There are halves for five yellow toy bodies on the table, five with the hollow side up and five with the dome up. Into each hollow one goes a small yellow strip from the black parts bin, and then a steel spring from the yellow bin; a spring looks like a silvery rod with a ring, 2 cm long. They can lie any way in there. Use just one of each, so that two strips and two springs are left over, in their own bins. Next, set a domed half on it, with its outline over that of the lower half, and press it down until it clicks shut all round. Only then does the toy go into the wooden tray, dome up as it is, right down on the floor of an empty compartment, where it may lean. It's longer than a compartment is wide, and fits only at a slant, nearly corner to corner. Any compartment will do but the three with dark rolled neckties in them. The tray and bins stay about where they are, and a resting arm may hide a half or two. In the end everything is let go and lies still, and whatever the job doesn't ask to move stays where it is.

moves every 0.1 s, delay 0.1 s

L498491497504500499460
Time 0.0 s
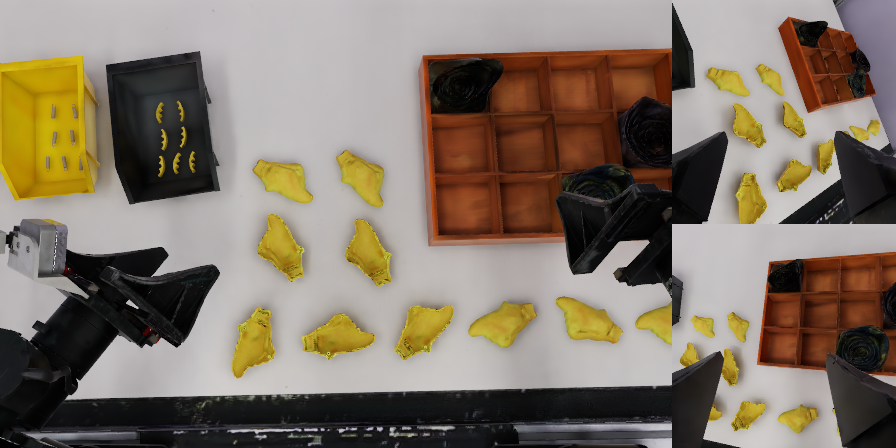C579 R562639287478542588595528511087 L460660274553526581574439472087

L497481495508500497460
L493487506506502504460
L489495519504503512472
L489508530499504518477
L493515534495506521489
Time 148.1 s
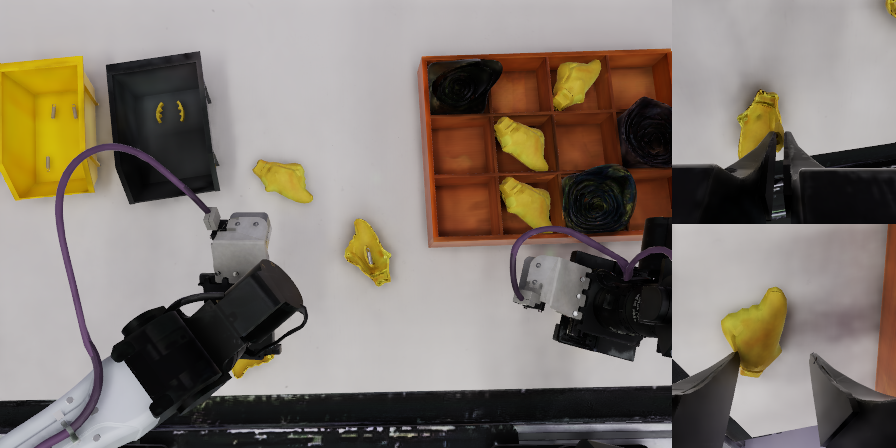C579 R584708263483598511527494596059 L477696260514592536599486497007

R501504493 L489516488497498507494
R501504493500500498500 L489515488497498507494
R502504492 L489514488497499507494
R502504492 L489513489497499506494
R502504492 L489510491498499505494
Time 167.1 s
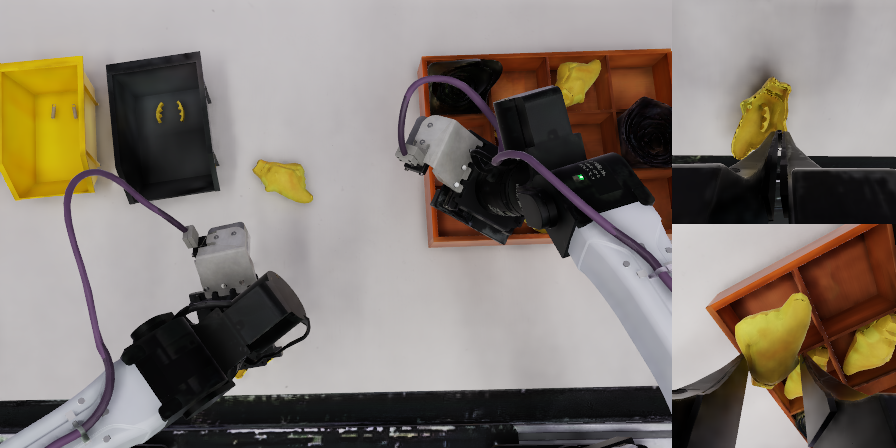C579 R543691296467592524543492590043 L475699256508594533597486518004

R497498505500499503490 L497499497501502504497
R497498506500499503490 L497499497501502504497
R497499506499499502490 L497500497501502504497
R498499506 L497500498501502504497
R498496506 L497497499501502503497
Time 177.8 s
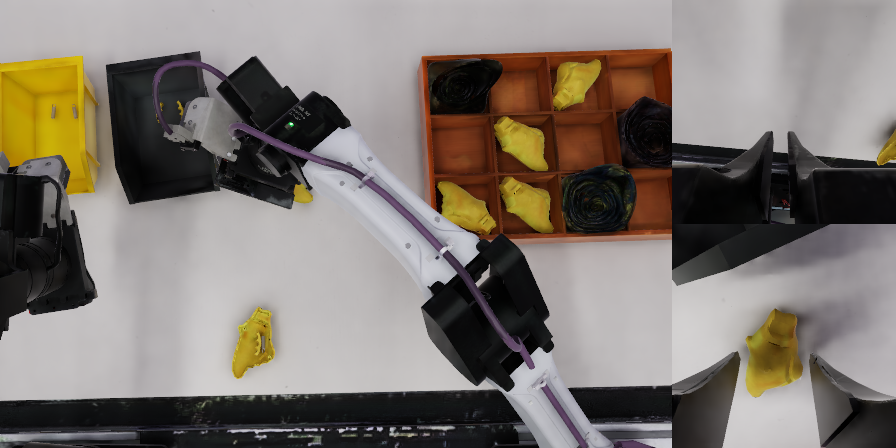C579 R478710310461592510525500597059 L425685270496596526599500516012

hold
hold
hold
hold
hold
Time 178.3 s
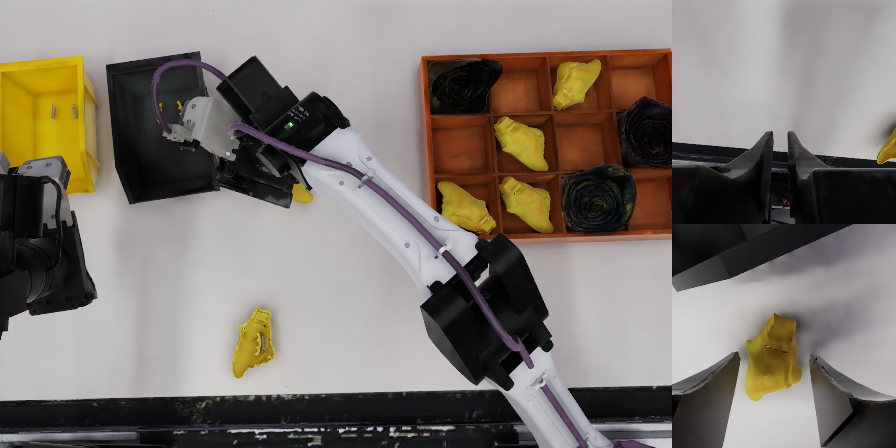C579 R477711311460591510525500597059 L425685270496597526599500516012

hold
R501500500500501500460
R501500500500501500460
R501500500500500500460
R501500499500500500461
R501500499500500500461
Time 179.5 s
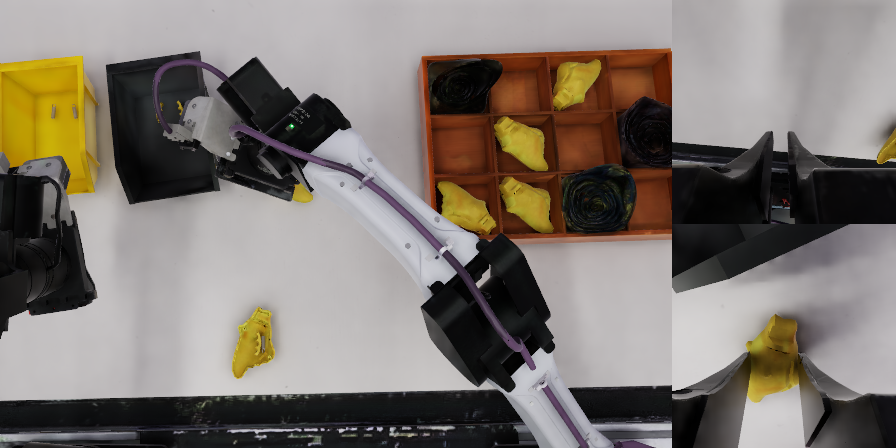C579 R477711310460591511527501596039 L425685270496597526599500516012

R489452477505524507490
R487455478506527507490
R489461479505529507490
R492468481504531506490
R495472480503532506490
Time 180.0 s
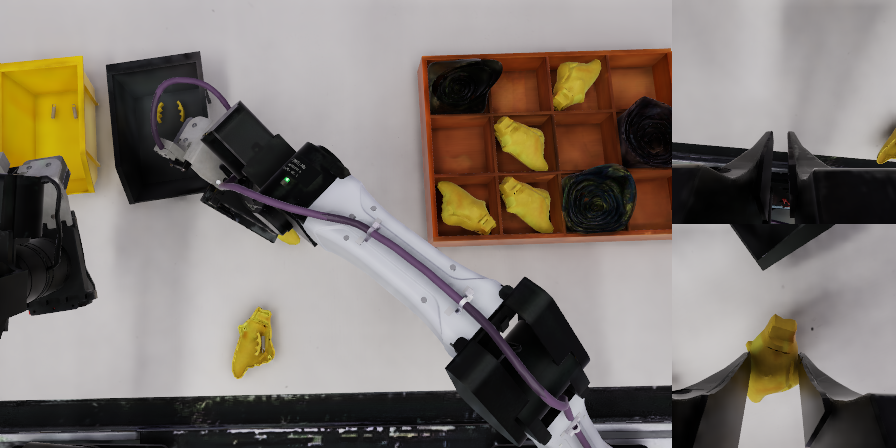C579 R475702296460590519549504587039 L425685270496597526599500516012

R496473480503532506490
R495471479503532506490
R494470479503532506490
R495470479503533506490
R497472478503533505490
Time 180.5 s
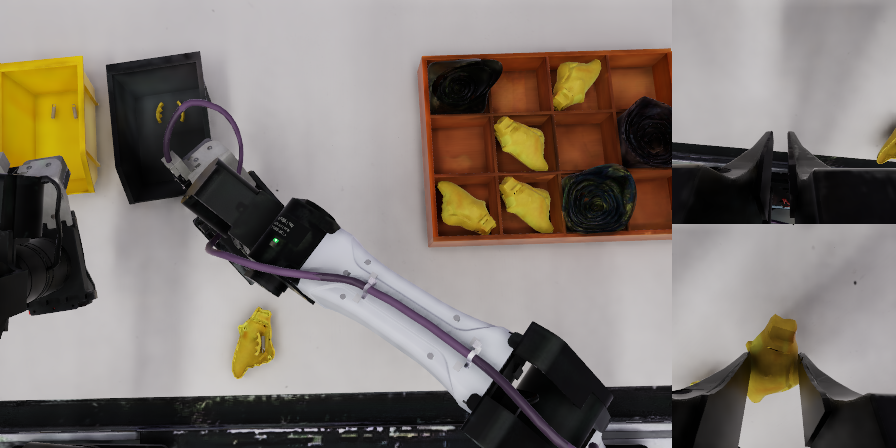C579 R474700284467590528574507566039 L425685270496597526599500516012

R500474477502533504490
R502475476502533504490
R505477474501533503490
R507479473501533502490
R508479473501533501490
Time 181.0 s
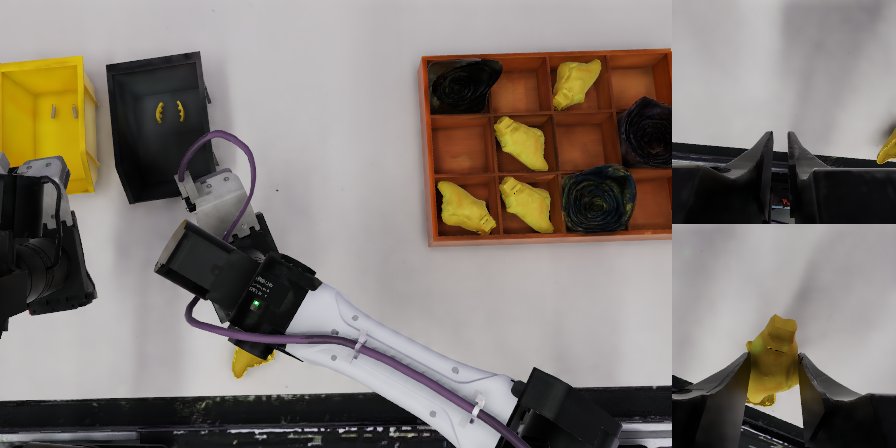C579 R471696271474590535592512538039 L425685270496597526599500516012

R509483475501532500490
R510486478501530499490
R510486485502526499490
R509488493503521498490
R507491500504516497490
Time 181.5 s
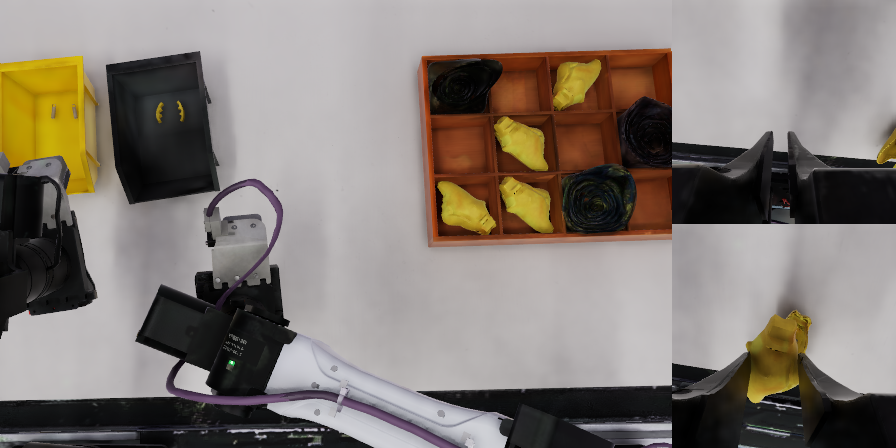C579 R472696259486592537599512508039 L425685270496597526599500516012

R506493503505512496490
R506497504505509495490
R506502503504507494490
R507504502503506493490
R506503503504506494490
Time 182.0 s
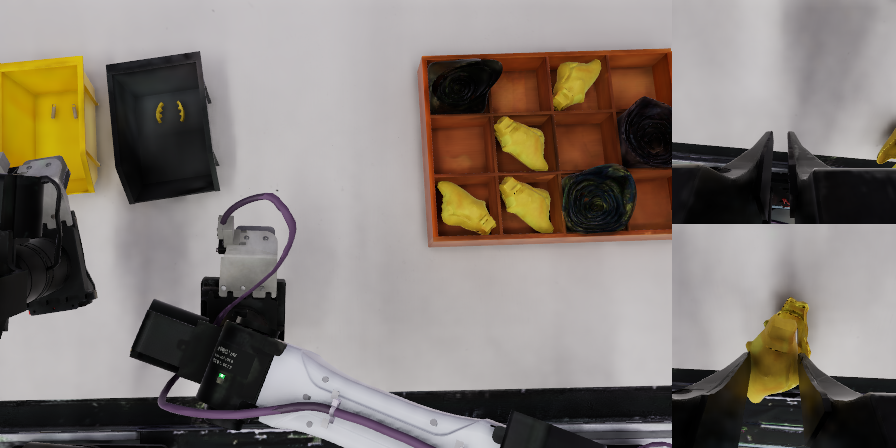C579 R472696257491592537599511497039 L425685270496597526599500516012

R506500504504505495490
R505497505505503495490
R505496507505502496490
R505495507505502496490
R505495507505501496490
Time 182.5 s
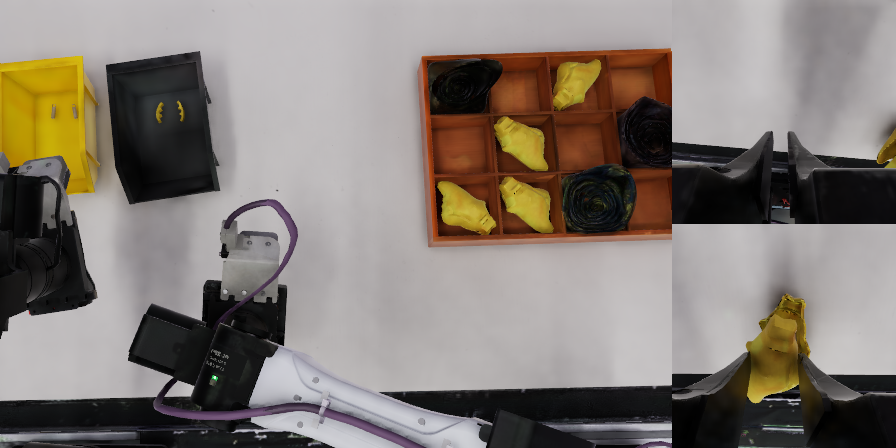C579 R472698256494593537599509494039 L425685270496597526599500516012

R505495507505501496490
R505495507505501496490
R504497505503501497490
R503499503502501498490
R502500501
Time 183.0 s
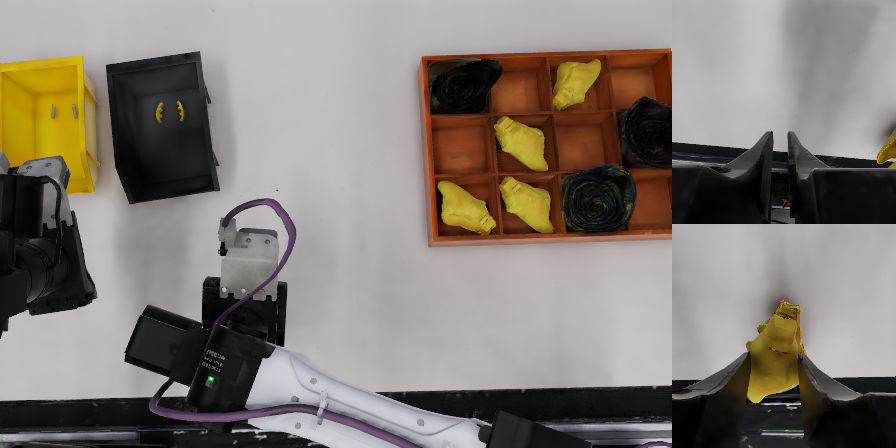C579 R473697258497591540600506493039 L425685270496597526599500516012

hold
hold
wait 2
R499507499500499498490
R499513500500499497490
R500517500500499496490
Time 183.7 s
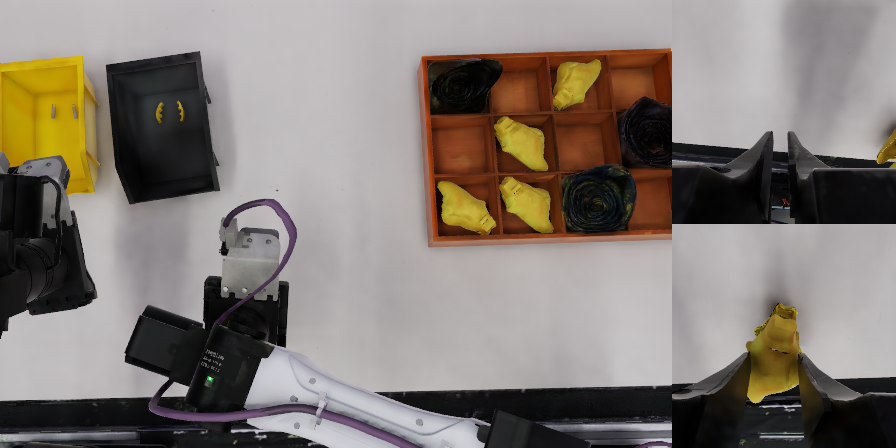C579 R474698258499591541600505493039 L425685270496596526599500516012

R501517500499499496490
R501514500499499497490
R501512500
R501511499
R502512498499499498490
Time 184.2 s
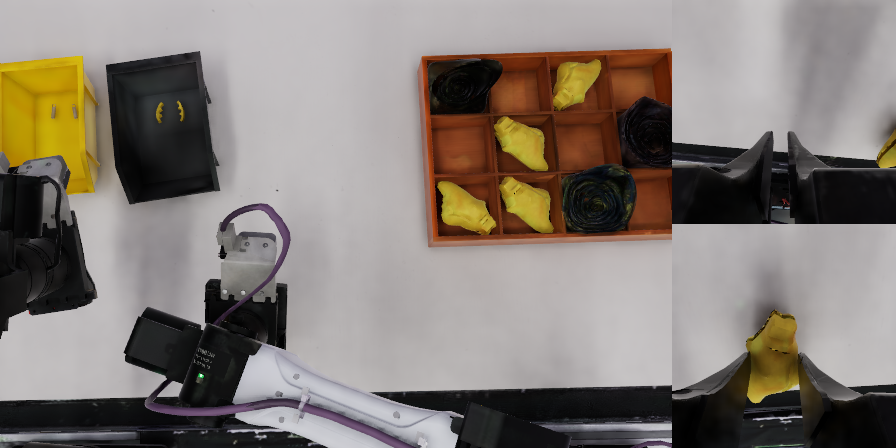C579 R474702258503591541600500493039 L425685270496596526599500516012

R504515497498499497490
R505517496497499496490
R507519496497499496490
R507518495497499496490
R507515495497499496490
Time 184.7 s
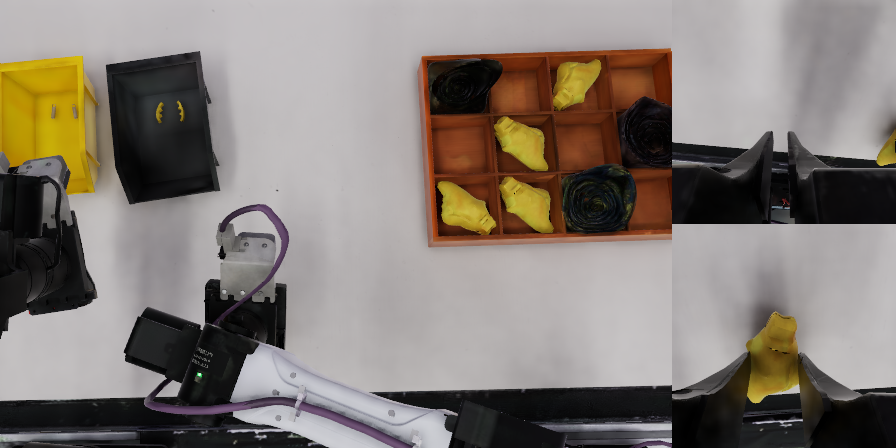C579 R474704258503591541600500493039 L425685270496596526599500516012

R507515495497499496490
R507515495497499497490
R507515495497499497490
R507515495497499496490
R507515495497499496490
R507515495497499497490
R507515495497499497490
R507515495497499497490
R506515495497499496490
R506515495497499496490
R506514495497499496490
R506514495497499496490
R502498498499500501490
R497482501502500505490
R496468501503500508490
R495454502505500512490
R502445508507501514490
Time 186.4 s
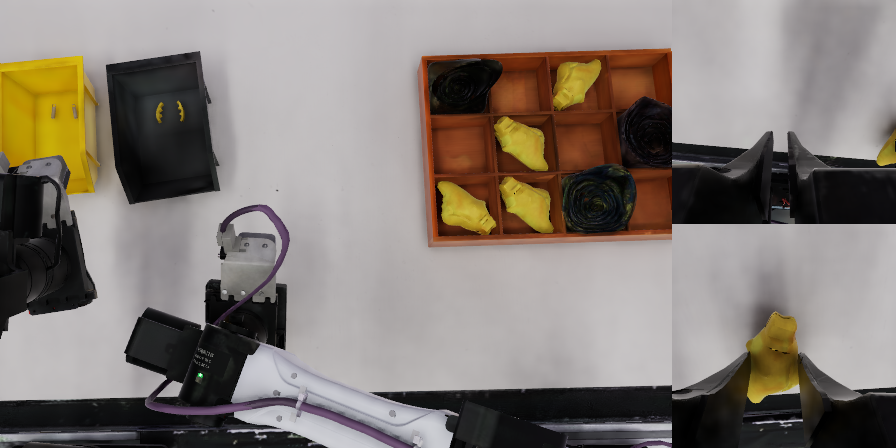C579 R474704258503591541600500493039 L425685270496596526599500516012

R508437514508502516490
R517442523509504515490
R524451530510505512490
R531463536510506508490
R533470538510506506490
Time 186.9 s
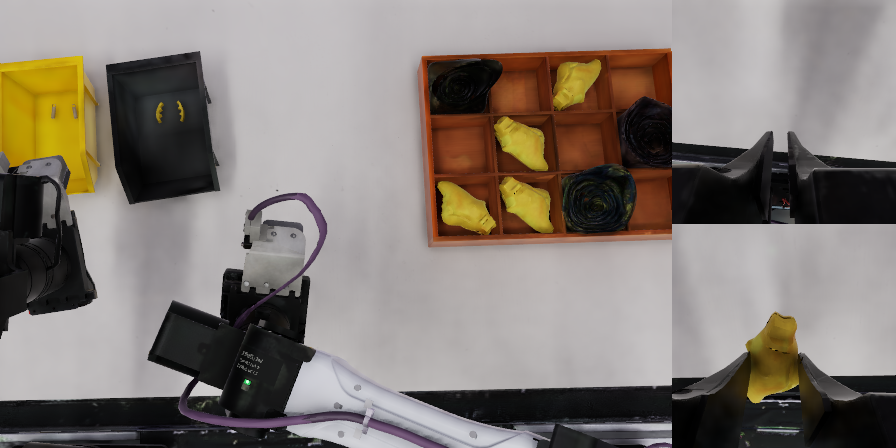C579 R480690261494589546599512490039 L425685270496596526599500516012

R533471537511505506490
R532471537511505506490
R532469537512505506490
R531469538513505505490
R532470538513505504490
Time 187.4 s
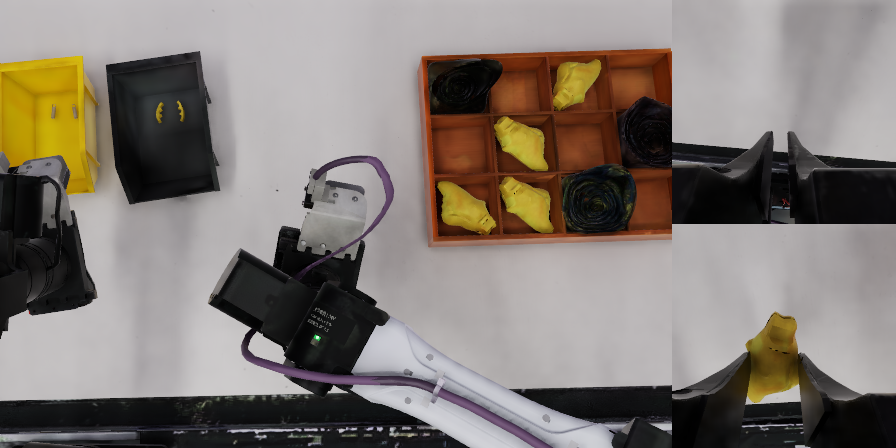C579 R493687273498586551598513483039 L425685270496596526599500516012

R533471537512505504490
R534471538512505504490
R535471537512505503490
R535470537513505503490
R534470537513505502490
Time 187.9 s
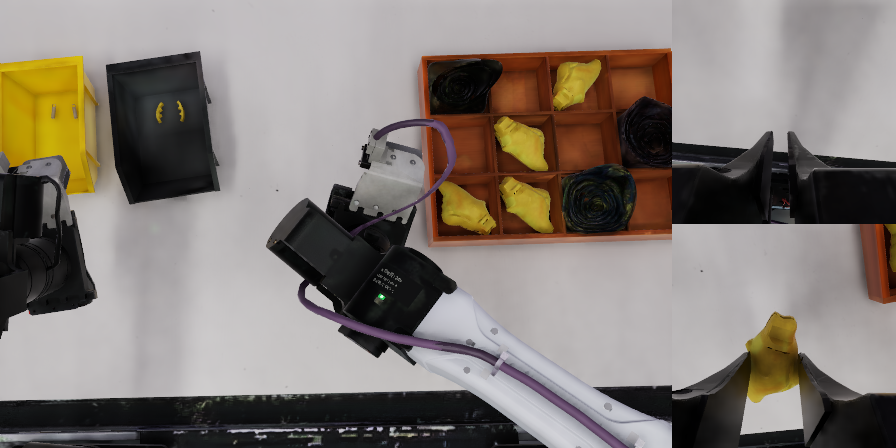C579 R506684284502582557596514476039 L425685270496596526599500516012

R535471536513505502490
R535470537513505502490
R536471536513505502490
R536470537513505501490
R536469536513505501490
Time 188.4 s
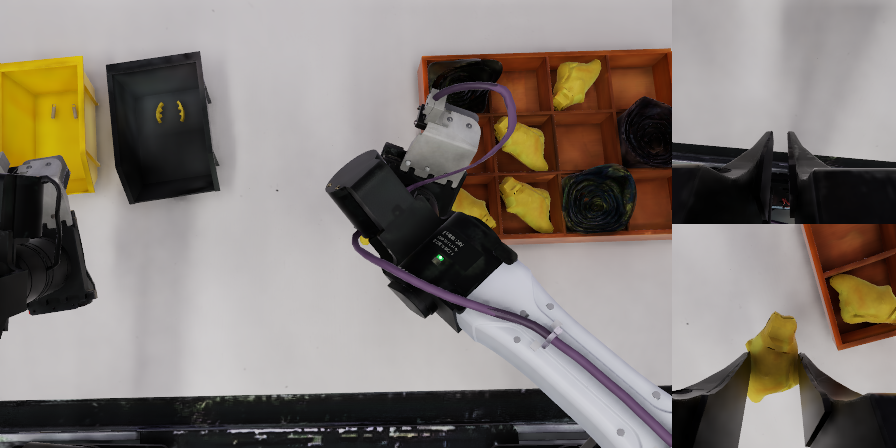C579 R519682296508578562594514470039 L425685270496596526599500516012

R536469536513505501490
R536469536513505500490
R536469536513505500490
R536471537512505500490
R536473538511505499490
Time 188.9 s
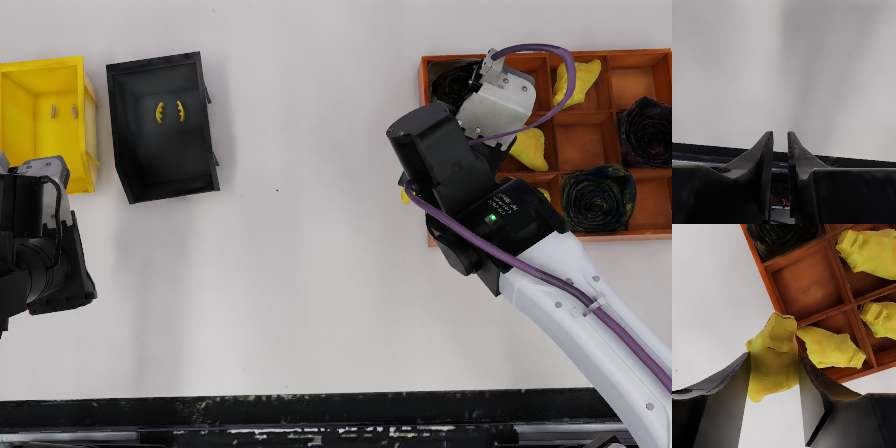C579 R533680307515574565592514463039 L425685270496596526599500516012

R524474531510503500490
R518481530508502500490
R513487529507502500490
R514490530506502499490
R511488526507502500490
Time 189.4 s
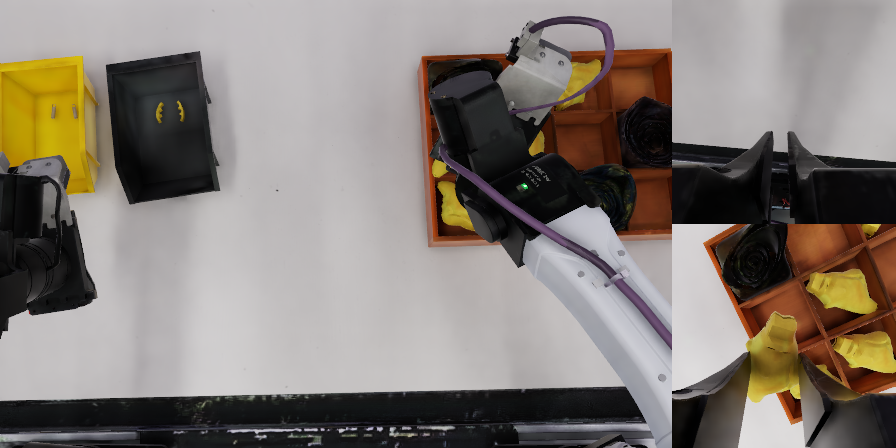C579 R542680314521573565590511459039 L425685270496596526599500516012

R507487522507501501490
R502486518507500501490
R501488518506500501490
R502490517505500501490
R502490517505501501490
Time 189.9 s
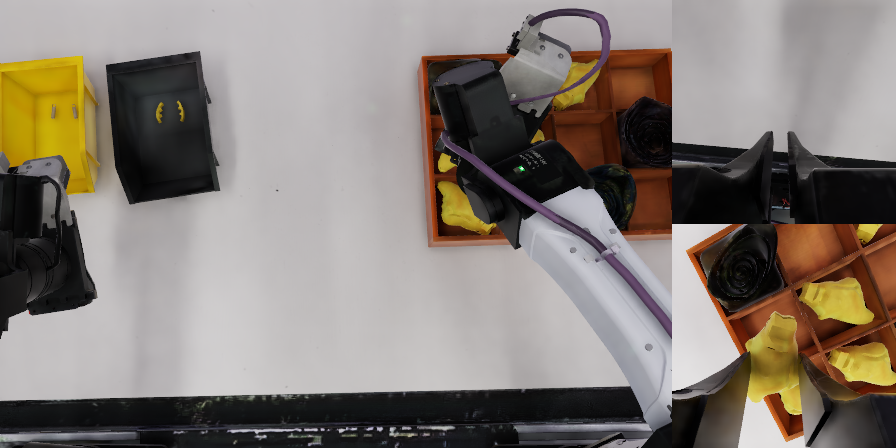C579 R544685317523574563590507458039 L425685270496596526599500516012

R503488517506501501490
R502486517506501502490
R502486517506501502490
R502484517507501502490
R502482516507500502490
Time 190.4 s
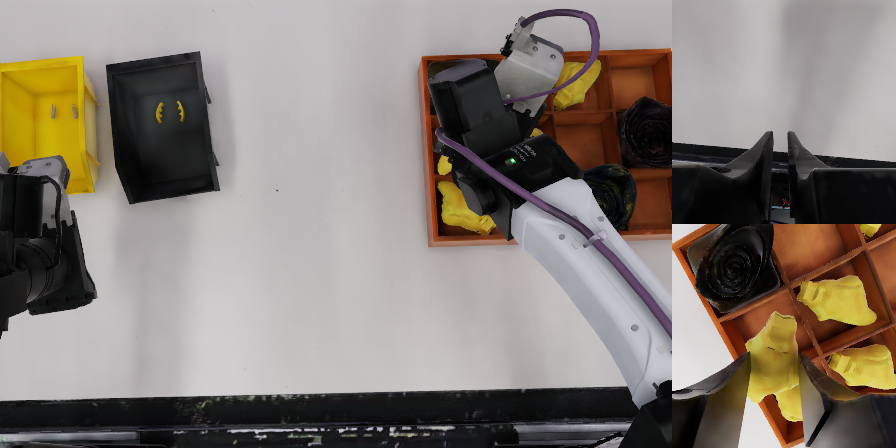C579 R544689317525576560590505457039 L425685270496596526599500516012

R502480516508500502490
R501479516508500502490
R501479515508501502490
R501479515508501502490
R501481514507501502490
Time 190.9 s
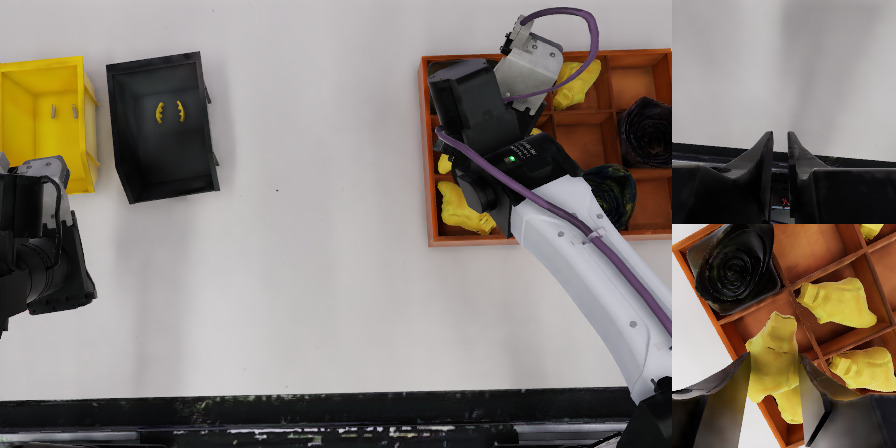C579 R544688318525576561590505457039 L425685270496596526599500516012

R501485510506500502490
R501490505504500501490
R500494501
R499495499
R500496498
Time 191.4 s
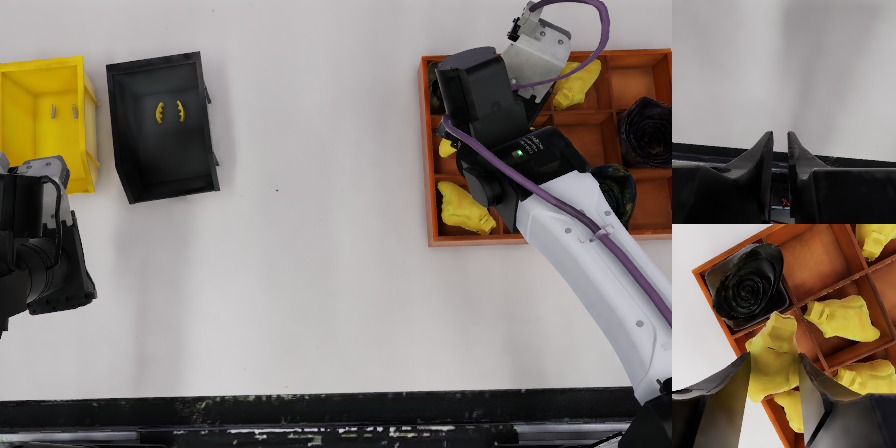C579 R544685322524573564590509457039 L425685270496596526599500516012

R500496498
R500497498
R500499498
R500501498
R500503498
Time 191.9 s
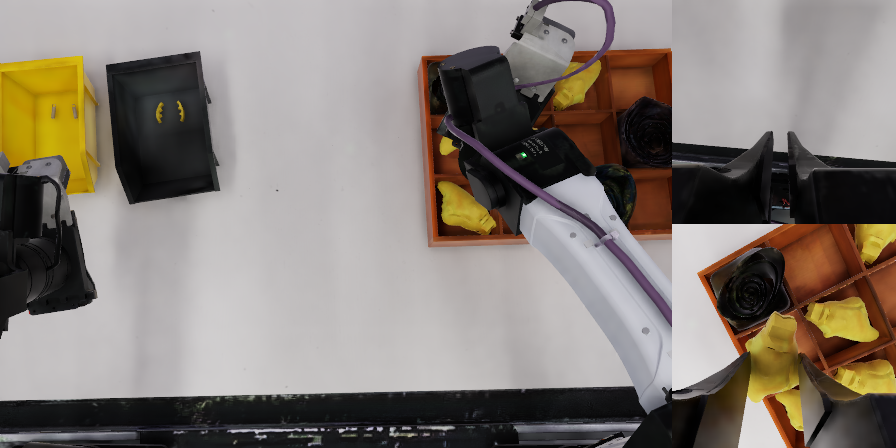C579 R544683322523572566590510457039 L425685270496596526599500516012

R500504498
R500503498
R500504498
R500503498
R502509496497500499490
R503514494495501498490
R503521495493501497490
R502527496492500497490
R502533496491501496490
R502537497490500496490
R502535497490500496490
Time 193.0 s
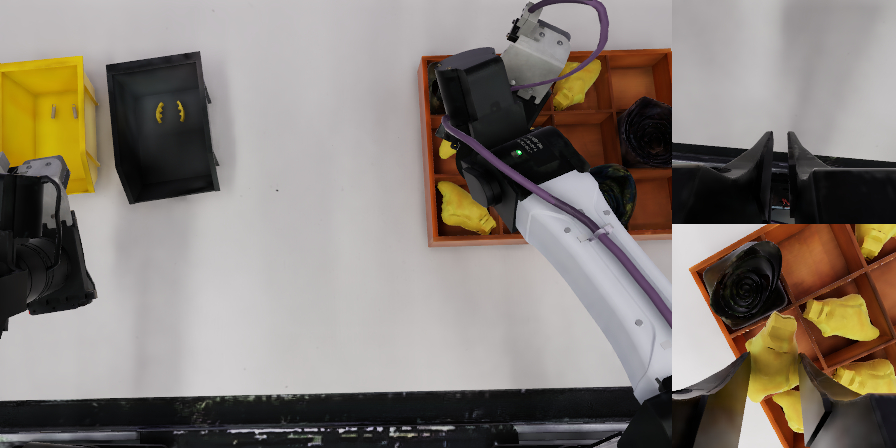C579 R545687321524574563590507457039 L425685270496596526599500516012

R502532498491501497490
R499527495492500499490
R498523493492500500490
R496521493492500502490
R495524492491500502490
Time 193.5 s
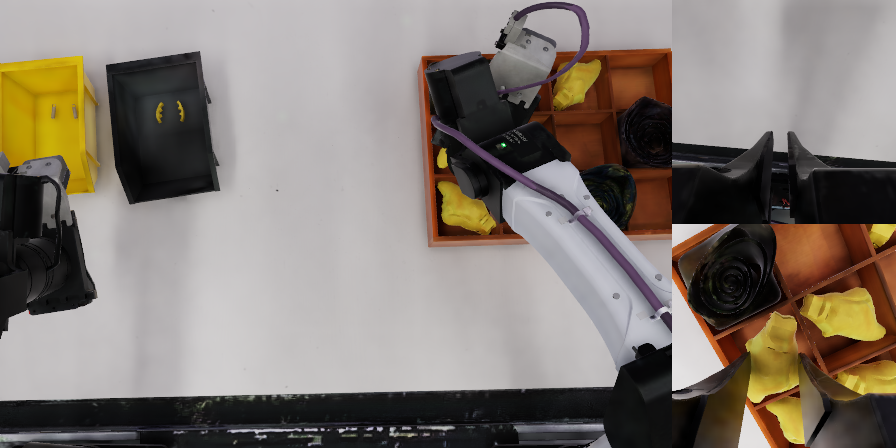C579 R545693321526576559590502457039 L425685270496596526599500516012

R495527493491500502490
R495527495491500501490
R496525497492500501490
R496522498493500501490
R497515500496500500490
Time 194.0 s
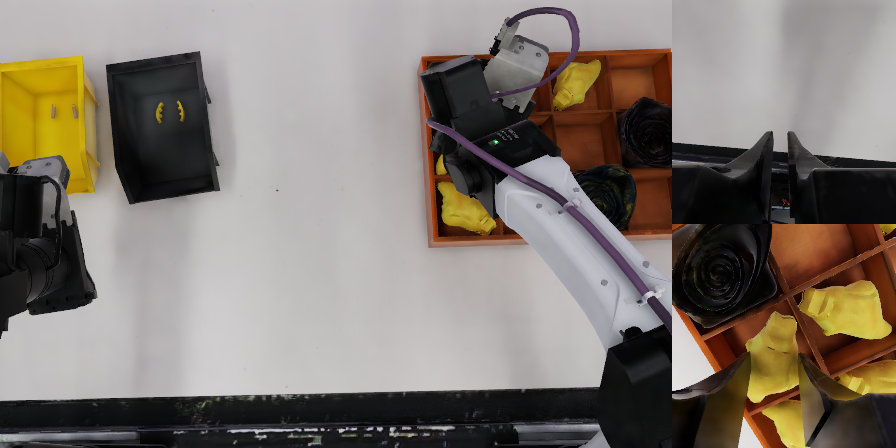C579 R545698320527579555590499457039 L425685270496596526599500516012

R498509503498500500490
R498507503
R498507503
R498507502
R498507502
R498507502
R498507502
R498506503
R498505502
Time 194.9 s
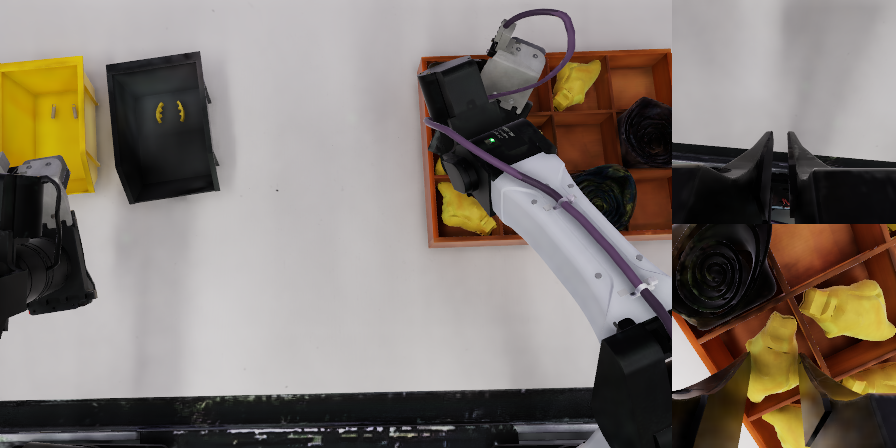C579 R545700320528580554590498457039 L425685270496596526599500516012

R498502501
hold
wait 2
R499501500500500500514
R498503500500500500508
R499503500500500500508
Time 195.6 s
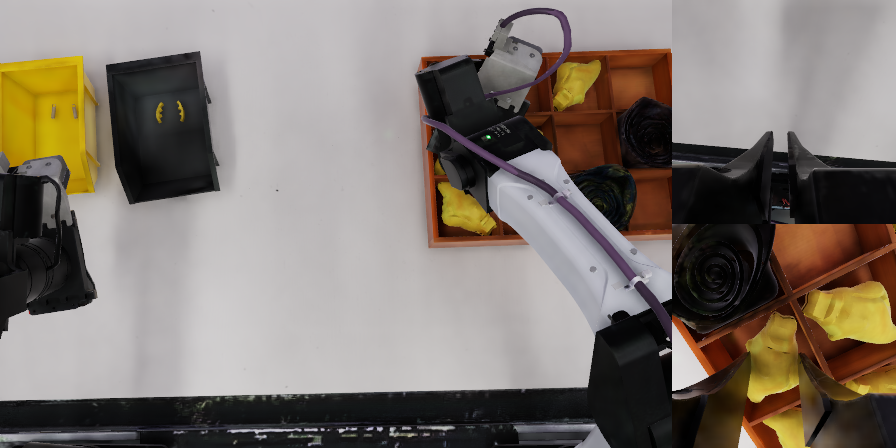C579 R545701320528580553590497457044 L425685270496596526599500516012

R500502501
R499491502503500501500
R498481503505500502500
R497471504508500503500
R497461505510500504500
R497451506513500505500
R497446505514500506500
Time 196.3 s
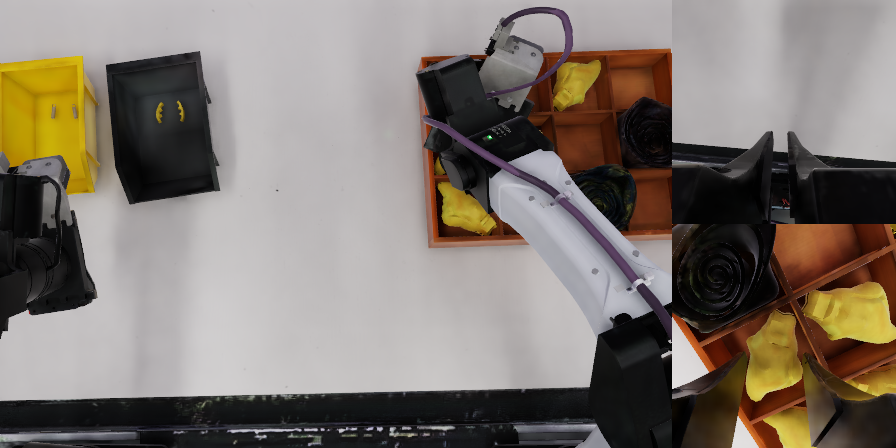C579 R545699321527579554590499457047 L425685270496596526599500516012

R498457504511500505500
R498471502508500503500
R498483501505500502500
R499489501503500502500
R499489500503500502500
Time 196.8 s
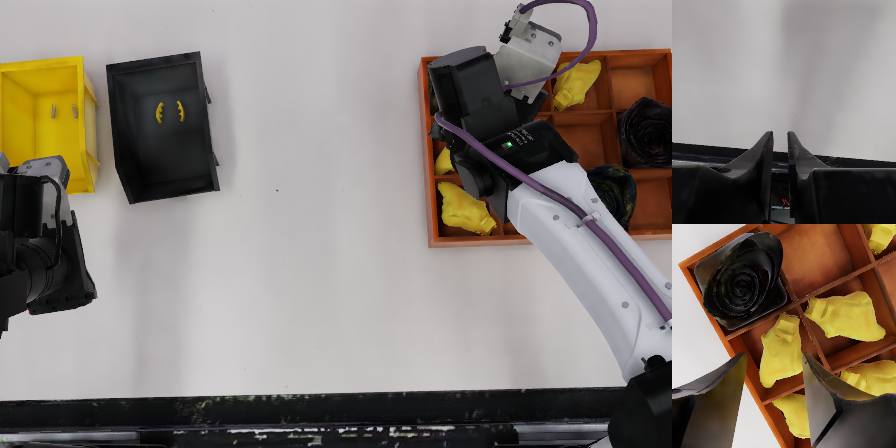C579 R544689322524576561590506457047 L425685270496596526599500516012

R499489501503500502500
R499489500503500502500
R499490500503500501500
R499492500
R500497500
R500502500
R500504500
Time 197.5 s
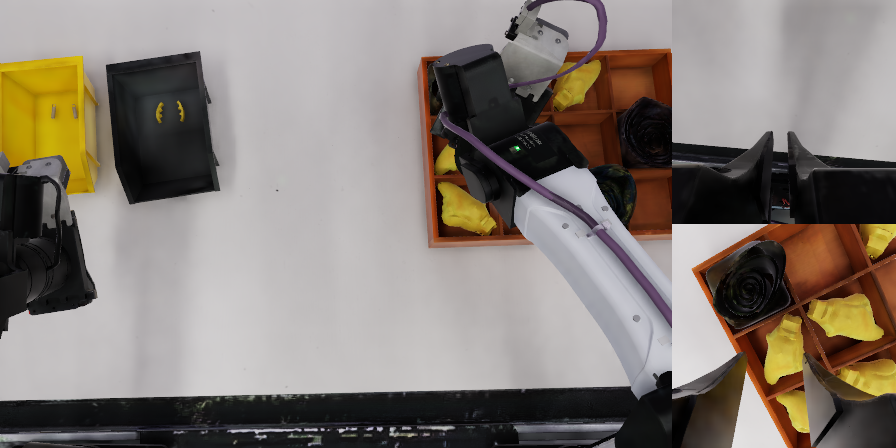C579 R544686322523574563590509457047 L425685270496596526599500516012

R500504500
R500504500
R500504499
R500504499
R500504499
R500504499
R500504499
R500504499
R500504499
R501504499
R501504499
R501504499
R501503499
R501502500
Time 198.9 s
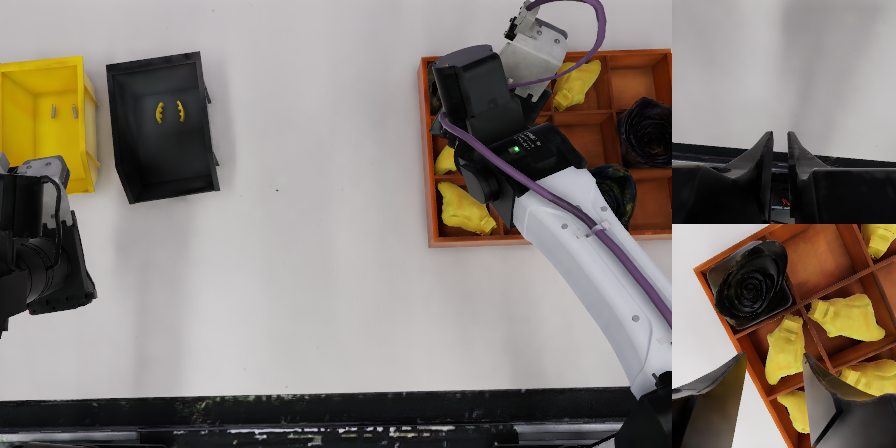C579 R544686322523574563590509457047 L425685270496596526599500516012

R501502500
R501502500
hold
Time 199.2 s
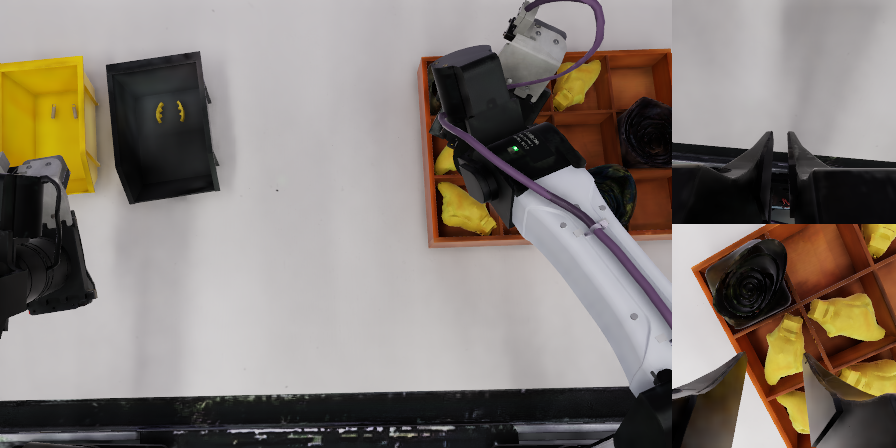C579 R544686322523574563590508457047 L425685270496596526599500516012

done
